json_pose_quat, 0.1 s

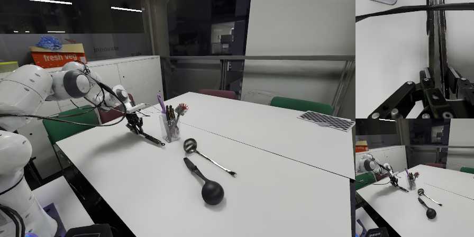R 637 313 40, 6 -45 -89, -99 -10 -2, 29. Camera 105 -588 587, 65 64 -42, 68 -73 -6
{"arm": {"position": [0.637, 0.313, 0.040], "rotation": [0.151, 0.721, -0.652, 0.180], "gripper": 0.029}}

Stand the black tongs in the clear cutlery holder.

{"arm": {"position": [0.641, 0.295, 0.127], "rotation": [0.091, 0.713, -0.684, 0.127], "gripper": 0.000}}
